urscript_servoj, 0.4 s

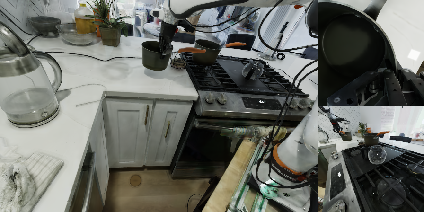R joints -3 17 7 -90 -6 115 -60, 685 20 159, 12 -5 -99, -90 42 -13, 4. Camera 196 629 465, 46 -62 -63, -72 -68 14
servoj([-0.0541, 0.2982, 0.1183, -1.5772, -0.1051, 2.0115, -1.0478])
rq_move(244)

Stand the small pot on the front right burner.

servoj([-0.0881, 0.1330, 0.0777, -1.7669, -0.0936, 2.0297, -0.9159])
rq_move(254)
